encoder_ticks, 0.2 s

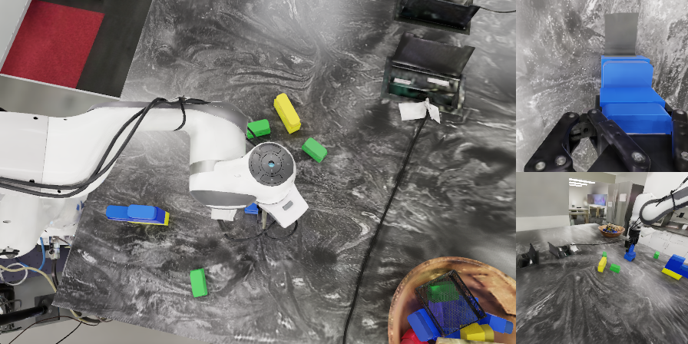R joints -8 2 -2 -120 0 122 5, 540 -95 74, -1 0 -100, 29 96 0, 63. Camera 496 -231 961, 4 22 -97, 98 -20 0
1958,2067,2024,680,2050,3438,2109,63

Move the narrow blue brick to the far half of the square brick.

1958,2077,2025,661,2050,3473,2110,44
